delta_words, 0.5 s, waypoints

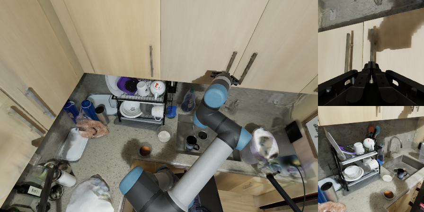R 329 553 604, 46 37 81, -87 0 50, 1. Camera 1300, 0 80 60, 100 0 0

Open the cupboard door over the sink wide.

R right 27 down 22 away 50 tipaway 0 open 35
